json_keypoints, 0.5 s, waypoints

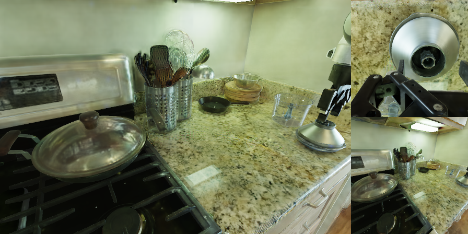R 416 -171 108, -1 1 -100, 0 100 1, 77. Camera 197 504 366, 79 -42 -45, -47 -88 0
{"arm": {"points": [416.6, -171.8, 227.5, 416.2, -219.2, 107.1, 415.9, -122.6, 107.9]}}

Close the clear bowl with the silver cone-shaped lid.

{"arm": {"points": [417.9, -172.4, 202.4, 417.3, -221.1, 82.7, 417.8, -125.2, 82.1]}}
